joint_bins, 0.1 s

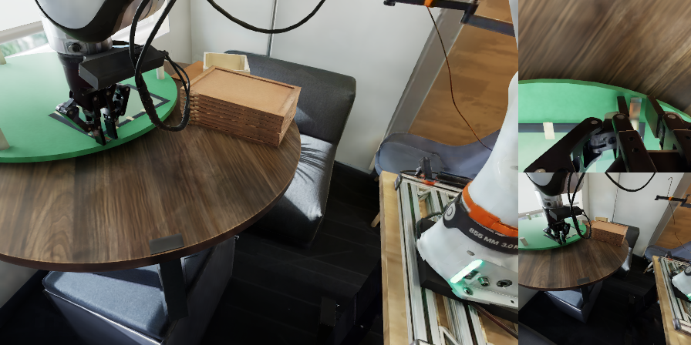R joints 9 40 1 -81 -2 122 18, 716 128 40, 0 0 -100, 12 99 0, 24. Camera 295 485 391, 21 -74 -65, -93 -36 12

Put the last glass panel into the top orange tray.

128 128 128 128 128 128 128 0
